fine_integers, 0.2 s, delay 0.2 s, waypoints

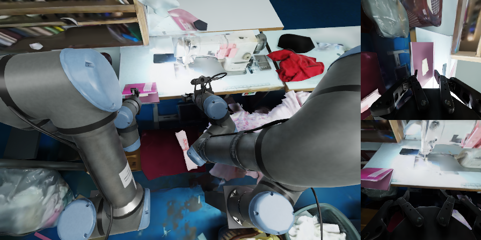R 529 -104 120, 68 12 -72, 18 -98 0, 87. L 544 197 63, 72 0 -69, 69 1 72, 50. Camera 79 -1 810, 40 -3 -92, -3 -100 2
52879,-10371,11963,-28431,-2508,-11368,8677,54391,19745,6276,17376,17502,7452,4967

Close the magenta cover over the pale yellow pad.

52845,-10442,11989,-28438,-2499,-11351,8722,53343,18902,3837,16425,16567,8471,4975
